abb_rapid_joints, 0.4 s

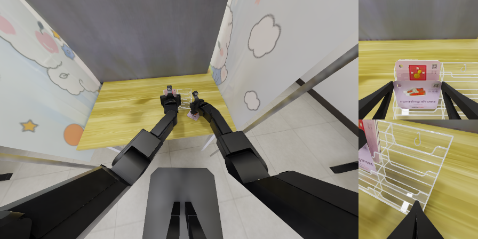R joints -22 2 15 -59 -4 18 24, 669 -53 34, 71 43 -56, 52 -86 0, 0. L joints 23 0 -34 65 16 37 -14, 690 89 96, 93 10 -34, 11 -99 -1, 78. Torso joints 40. Base. Camera 217 23 596, 50 1 -86, 1 -100 -1
T_ROB_R: MoveAbsJ [-22.5,1.6,15.4,-58.8,-4.1,18.3,23.9], vmax, fine, tool0;
T_ROB_R: g_MoveTo 0.0;
T_ROB_L: MoveAbsJ [22.8,0.4,-33.8,65.2,15.7,36.6,-13.7], vmax, fine, tool0;
T_ROB_L: g_MoveTo 77.6;
Set_torso [40.0];
Set_base [0.0,0.0,0.0];

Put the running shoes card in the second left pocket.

T_ROB_R: MoveAbsJ [-22.2,1.7,15.3,-58.3,-4.3,18.4,24.5], vmax, fine, tool0;
T_ROB_L: MoveAbsJ [22.8,0.4,-33.8,64.9,15.9,36.5,-13.7], vmax, fine, tool0;
T_ROB_L: g_MoveTo 76.4;
Set_base [-0.3,0.0,0.0];
